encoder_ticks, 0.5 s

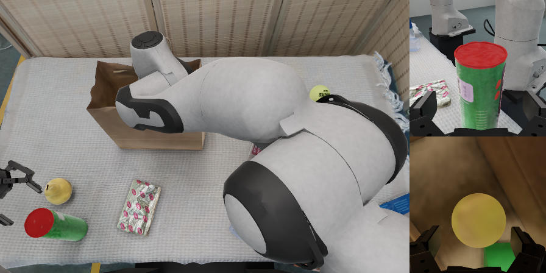R joints 22 34 13 -104 -4 131 113, 512 112 80, -12 0 -99, -85 52 10, 69. L joints 15 25 32 -121 -16 71 138, 232 424 183, -52 -78 -34, -83 55 0, 85. Camera 134 -19 866, 39 1 -92, 1 -100 -1
2301,2432,2194,866,2000,3539,3330,69,2221,2338,2410,676,1863,2850,3619,85

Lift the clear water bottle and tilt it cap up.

2295,2337,2203,886,2022,3425,3322,69,2121,2056,2452,558,1882,2856,3341,85
